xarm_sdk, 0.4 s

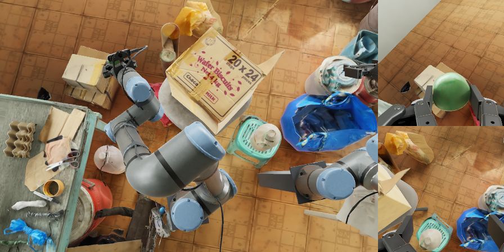R 371 -346 1246, 49 0 -87, -1 -100 0, 87. L 650 459 980, 67 35 -65, 26 -94 -24, 46. Camera 148 244 2105, 16 -3 -99, -20 -98 0
right.set_servo_cartesian([370.8, -345.7, 1246.1, -179.8, -29.4, -0.7])
right.set_gripper_position(846)
left.set_servo_cartesian([650.2, 459.2, 979.5, -160.1, -46.0, 0.9])
left.set_gripper_position(450)

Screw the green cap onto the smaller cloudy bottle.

left.set_servo_cartesian([639.4, 451.1, 999.9, -158.8, -46.8, -0.4])
left.set_gripper_position(68)
